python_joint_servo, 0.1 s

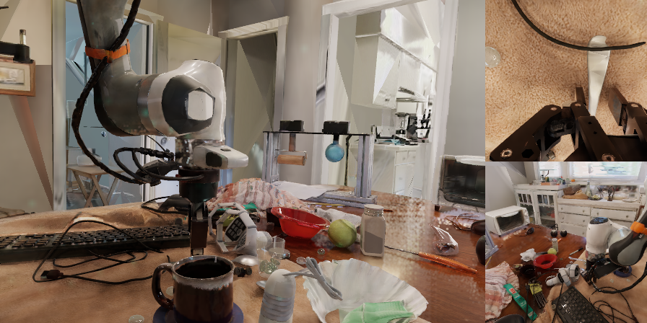R joints -1 25 10 -132 -13 157 51, 513 90 17, 0 0 -100, 53 85 0, 27. Camera 173 -394 249, 67 73 -9, 74 -67 4
arm.servo_j([-0.022, 0.444, 0.166, -2.302, -0.232, 2.735, 0.896])
arm.gripper.move(0.027)

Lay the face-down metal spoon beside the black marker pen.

arm.servo_j([-0.015, 0.458, 0.158, -2.305, -0.240, 2.753, 0.903])
arm.gripper.move(0.028)
